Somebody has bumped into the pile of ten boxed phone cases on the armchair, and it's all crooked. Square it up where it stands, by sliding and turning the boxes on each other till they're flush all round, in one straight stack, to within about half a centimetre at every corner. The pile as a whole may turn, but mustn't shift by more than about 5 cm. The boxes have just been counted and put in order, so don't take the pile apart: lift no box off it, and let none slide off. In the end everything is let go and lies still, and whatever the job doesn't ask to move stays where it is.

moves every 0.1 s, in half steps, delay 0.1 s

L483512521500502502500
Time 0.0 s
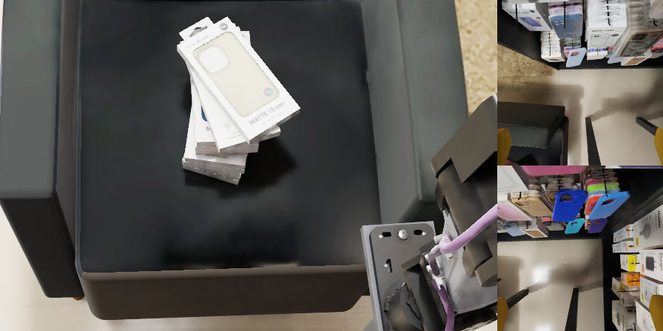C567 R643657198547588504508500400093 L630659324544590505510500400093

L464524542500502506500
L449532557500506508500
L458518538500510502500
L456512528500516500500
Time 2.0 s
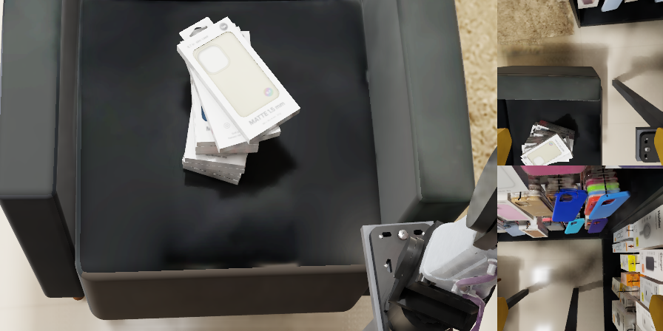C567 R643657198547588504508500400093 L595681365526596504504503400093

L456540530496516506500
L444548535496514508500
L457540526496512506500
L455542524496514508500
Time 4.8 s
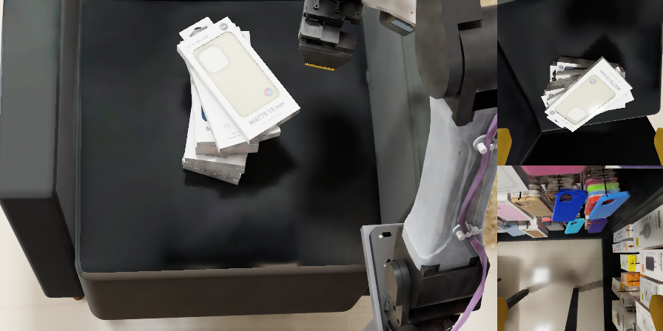C567 R643657198547588504509500400093 L540730395497600503484503401093

L481526489492506502500
L485524487490506501500
L485526485490504499500
L487524485490504499500
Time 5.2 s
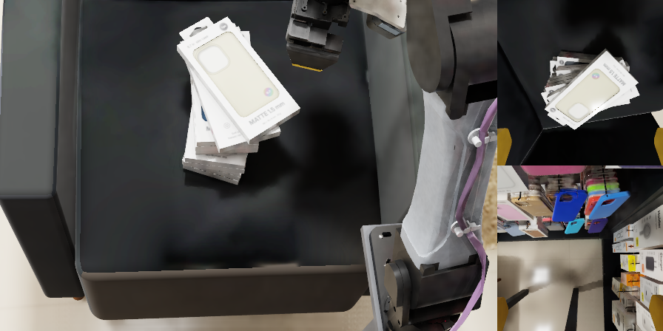C567 R643657198547588504509500400093 L538733396496600504482503402093

L485522487490504499500
L489518487490504499500
L493516486490504499500
L497510488492504500500
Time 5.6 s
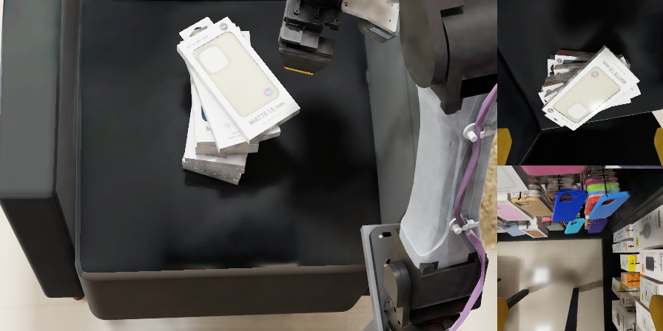C567 R643657198547588504509500400093 L536735396495600503481502402093

L497506488492502500500
L499506486492502498500
L499508484490502497500
L499506486492502498500
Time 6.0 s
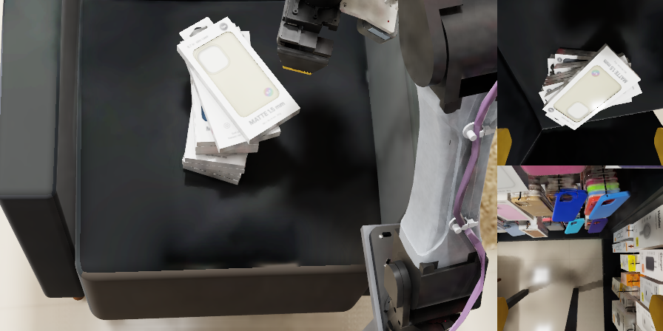C567 R643657198547588504509500400093 L535735396495600503481502402093

L501504486492502498500
L503500490494500498500
L502498492
L502498496
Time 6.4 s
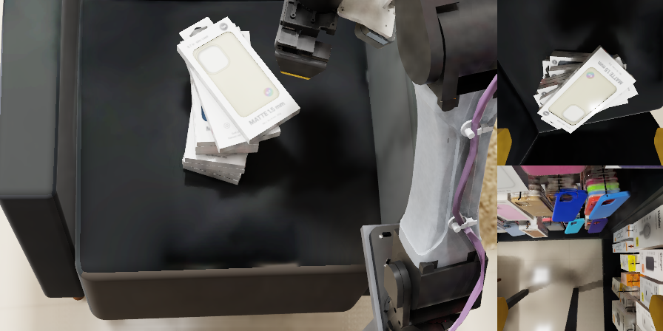C567 R643657198547588504509500400093 L535736395495600501480500402093

hold
hold
hold
hold
